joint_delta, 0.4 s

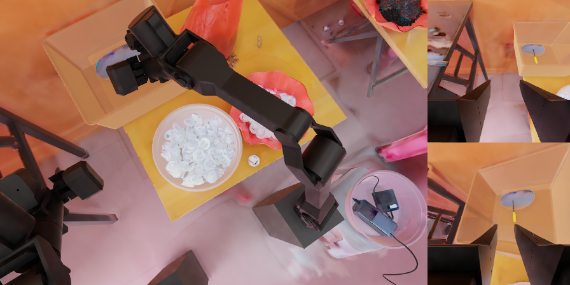R joints 19 112 104 -35 -7 24, 508 -35 217, 65 35 -67, 11 -92 -37, 23. L joints -1 71 74 -43 1 0, 357 221 276, 77 -3 -64, -3 -100 1, 40. Camera 131 -5 796, 22 -13 -97, -54 -84 -1

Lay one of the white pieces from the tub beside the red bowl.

R513481467469522518501 L500500500500500500501
